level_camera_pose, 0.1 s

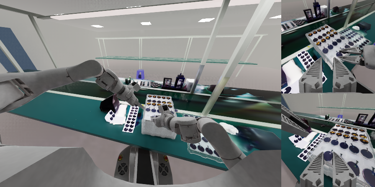R 107 483 451, -23 62 75, 96 0 30, 37. L 6 398 481, 47 80 38, 63 0 -78, 47. Base. Camera 658, 0 51 86, 100 0 0
R527621363477562575596500530037 L502600370547580538563500422047 B500500500

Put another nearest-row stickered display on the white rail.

R527620362476563574595500530025
